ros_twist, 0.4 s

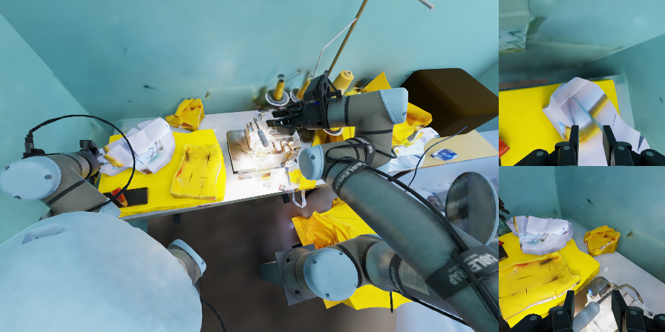R 449 -202 326, 54 63 -56, 76 -65 0, 42. L 480 378 178, 64 18 -74, 77 -16 62, 28. Camera 69 4 740, 46 -19 -86, -22 -97 10

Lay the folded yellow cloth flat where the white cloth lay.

right_twist: {linear: {x: 0.000, y: 0.000, z: 0.000}, angular: {x: 0.00, y: 0.00, z: 0.00}}
right_gripper: {position: 0.042}
left_twist: {linear: {x: -0.020, y: -0.004, z: 0.029}, angular: {x: 0.00, y: 0.00, z: 0.00}}
left_gripper: {position: 0.028}
